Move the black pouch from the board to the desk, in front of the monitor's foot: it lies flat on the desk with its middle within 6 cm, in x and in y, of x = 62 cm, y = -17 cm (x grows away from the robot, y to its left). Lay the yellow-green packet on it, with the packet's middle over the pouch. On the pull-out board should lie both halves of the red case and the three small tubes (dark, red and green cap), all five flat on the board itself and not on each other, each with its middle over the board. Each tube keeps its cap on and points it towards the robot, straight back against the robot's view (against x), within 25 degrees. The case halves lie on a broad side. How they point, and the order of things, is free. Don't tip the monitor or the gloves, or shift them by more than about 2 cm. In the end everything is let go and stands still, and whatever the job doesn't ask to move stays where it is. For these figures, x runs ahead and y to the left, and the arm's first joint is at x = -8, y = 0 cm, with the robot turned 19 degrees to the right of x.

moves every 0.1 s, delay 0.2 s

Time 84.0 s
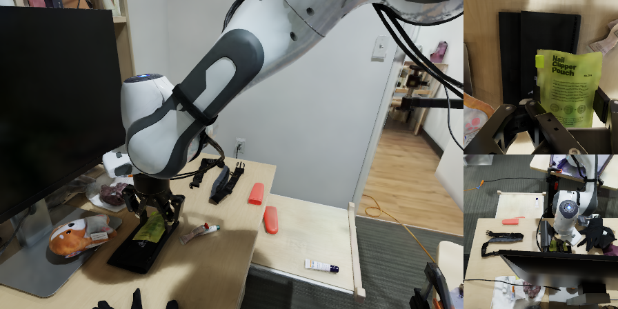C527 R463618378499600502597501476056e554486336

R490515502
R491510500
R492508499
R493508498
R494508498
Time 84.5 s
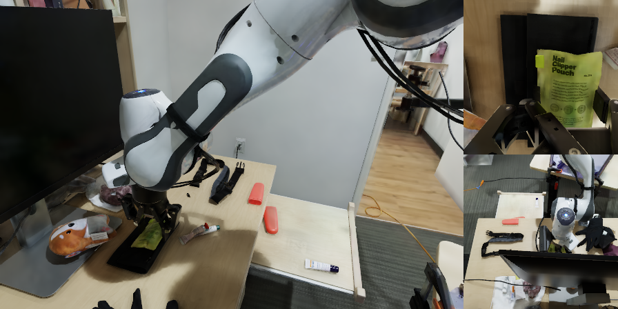C527 R461624380499600502597501475056e551493338

R495506499
R497503500
R499500501
R500499501
R501498501
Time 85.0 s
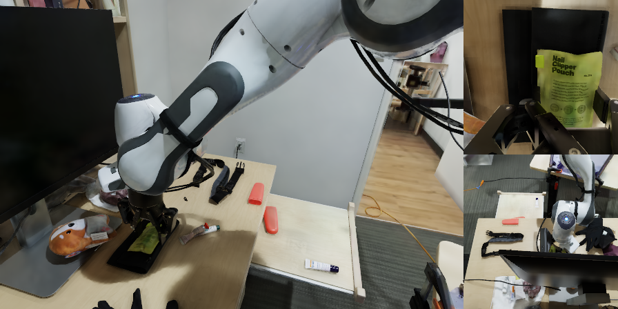C527 R459626379500600500596500474056e549496337

R501498500
R502499499
R502499499
R502499499
R502499499
R502499499
R502499499
R502499499
R502499499
R502499499
R502499499
R502499499
R502499499
hold
hold
R500498500
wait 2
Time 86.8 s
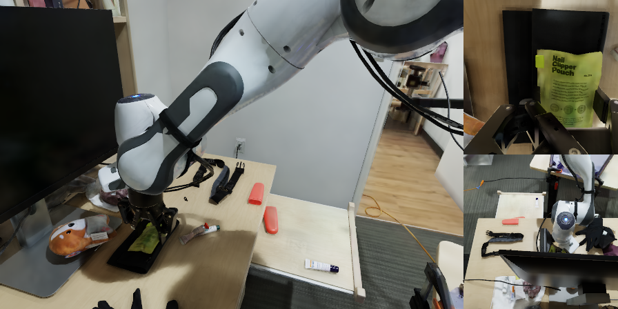C527 R459626379501600500597500474056e549496337

hold
hold
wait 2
R500500500500500500520
R500500500500500500520
R499500500500500500520
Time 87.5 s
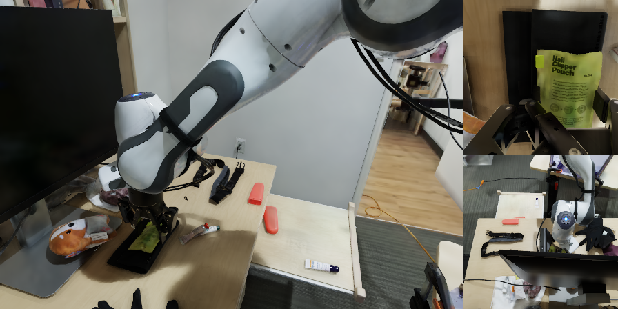C527 R459626379500600500597500474056e549495337

R499500500500500500514
R500500500500500500505
hold
hold
hold
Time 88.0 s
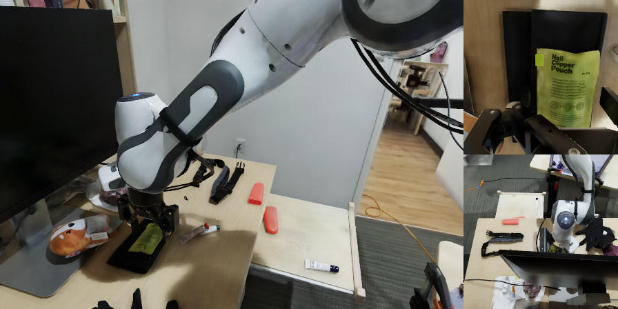C527 R459626379500600500597500474076e550495337

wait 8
R500495500
R500489500
R505473502
R511460503499501500500
R528459508499514499500
R543464512499526499500
R555477515499537499500
R561489517500543498500
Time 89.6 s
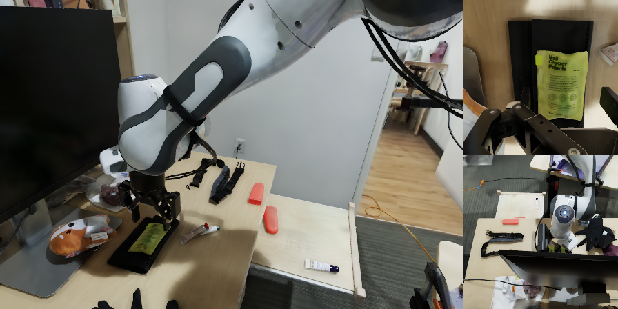C527 R460617381499600500596501472076e552490337

R556497515501542499500
R549501513502539500500
R537501509502532500500
R528500506502526500500
R516498504502518501500
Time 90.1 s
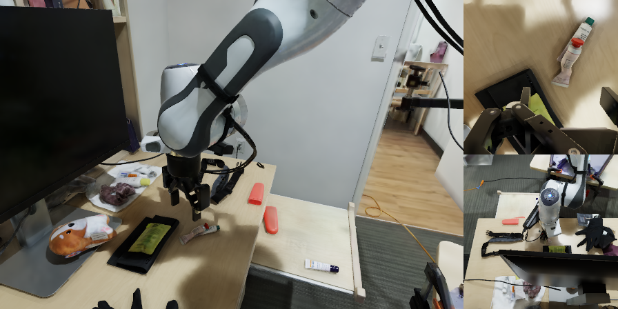C527 R481613389501600498571498430076e560478337

R509497503502513501500
R503497502502508501500
R500498502501506501500
R498498502501504501500
R497499503502504501500
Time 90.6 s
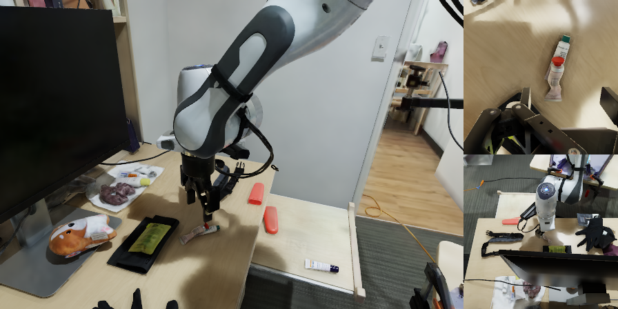C527 R487613389501600498558498418076e562475336

R497499503502503501500
R497499503502503501500
R498499502
R499499502
hold
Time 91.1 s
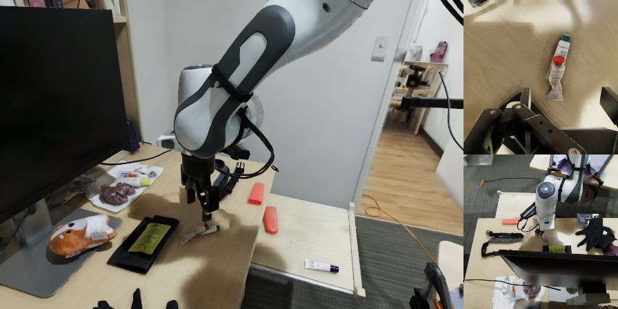C527 R487613390500600499556499417076e562474336

hold
hold
hold
hold
hold
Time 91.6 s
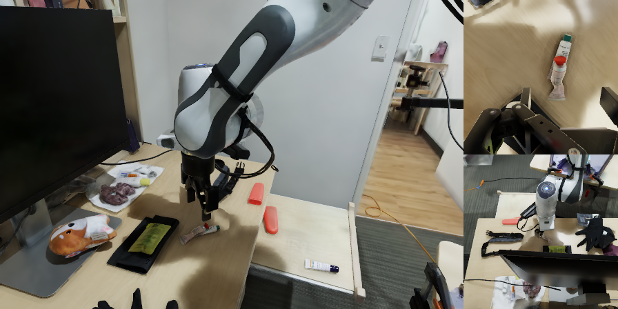C527 R487612390500600500555500416076e562474335

hold
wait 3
R500507500500500499470
R500513500500500499470
R499527500500500500473
R498540501500501500482
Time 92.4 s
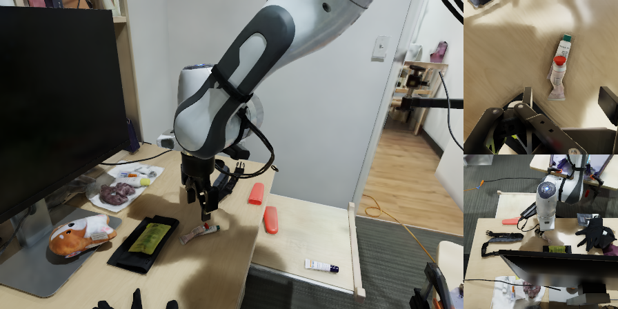C527 R487613390500600500555500416068e561475335

R497544502500501500491
R497542503
R494532504
R492523506
R491514507
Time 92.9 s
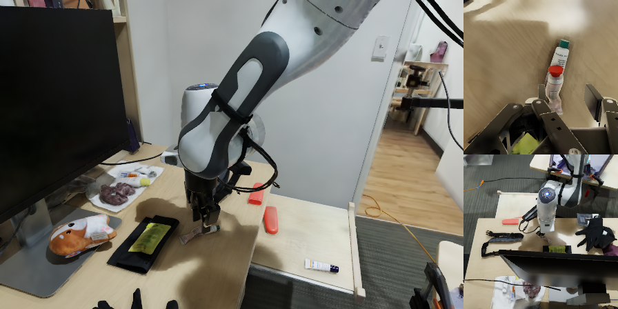C527 R489623388500600499554499416045e559479337

R491510508
R491508508
R492508507
R493508506
R493509506
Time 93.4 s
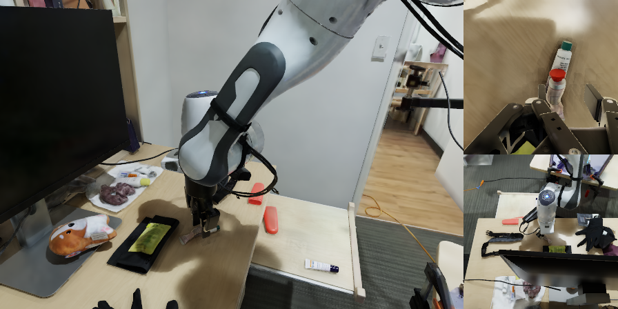C527 R488625388500600499554499416045e558481338

R494508505
R496506504
R498504502
hold
hold
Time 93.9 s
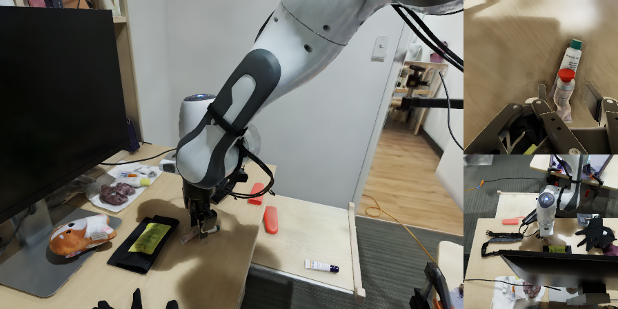C527 R487628390500600500554500416045e557484339

R501497499
R502497499
R502497498
R502498498
R502498498
R502497499
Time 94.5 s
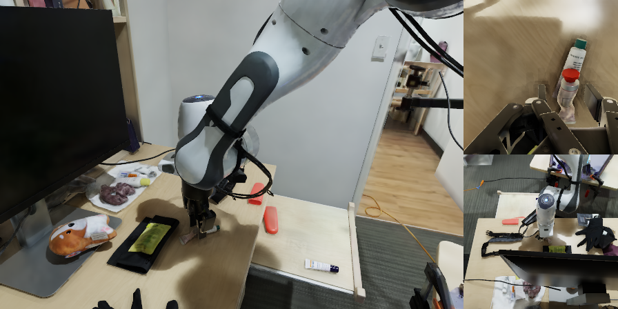C527 R486628390500600500554500416045e557485339

R501497499
R501497499
R501497499
R501498499
hold
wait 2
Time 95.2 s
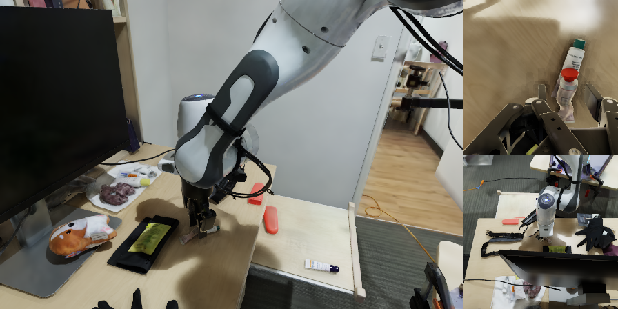C527 R486628390500600500554500416045e557484339

R502500499
R502500499500500500460
R502500499500500500460
R502500499500500500460
R501500499500500500467
R500500500500500500476
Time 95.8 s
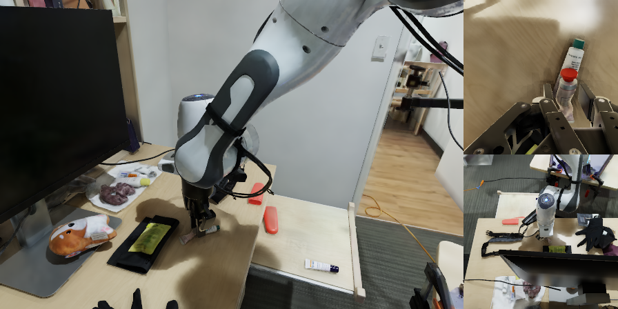C527 R486628390500600500554500416029e557484339

R500500500500500500481
R500500500500500500481
R500500500500500500481
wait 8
R500492500
R500485500
R512469502500501500490
R525456504500503500490
R551458507499510502490
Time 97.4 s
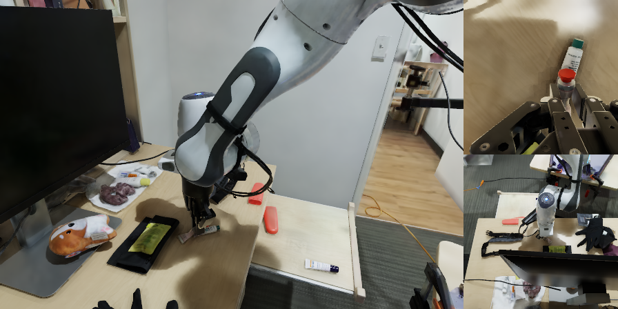C527 R486626390500600500554500416019e558482338

R573463509497517503490
R589476509496523505490
R594486510497526506490
R594493509498527507490
R591496508499527508490
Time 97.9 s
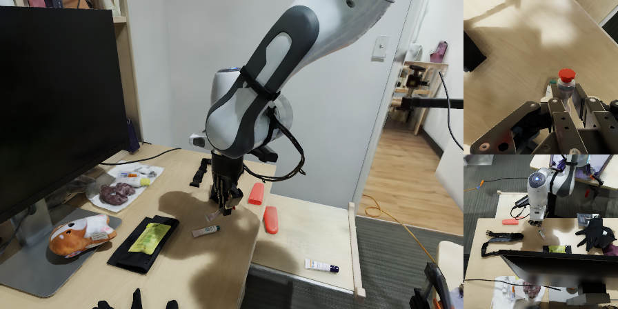C527 R507614395499600499539499408019e569470337

R588498509500526508490
R586499510501526508490
R582510511501525508490
R578520512502525508490
R563542511502523508490
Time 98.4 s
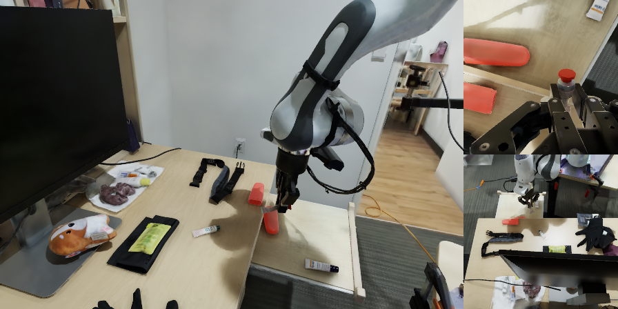C527 R543615400493600498503499400019e584462339

R548561511502521507490
R525572509502514505490
R508577509502508504490
R495567510502503503490
R489554514502501503490
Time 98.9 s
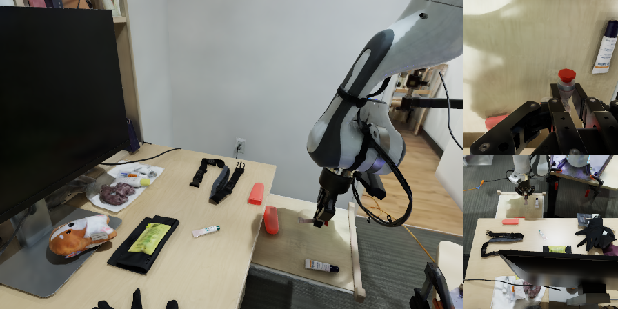C527 R567629401488599502476499403019e595467349

R489538516502500503490
R491526517502500503490
R493517516502500503490
R494511515503500503490
R495508513503500503490
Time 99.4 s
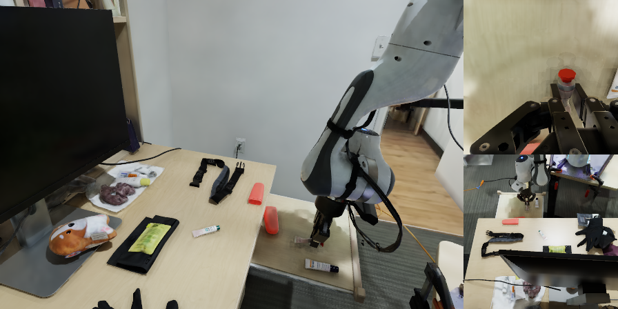C527 R567644401487599502474498404019e594480359

R495507512502500503490
R496507511502500502490
R496507511
R496507509
R497507506
